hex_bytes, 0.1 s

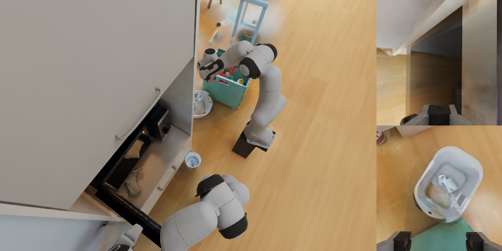R 135 1332 1045, -4 100 -2, -57 0 82, 55. L -234 1062 -48, 30 83 47, 45 -56 70, 0. Camera 1789, 0 90 43, 100 0 0

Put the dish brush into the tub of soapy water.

82F85290B7FD825778482800800800800800800FFF
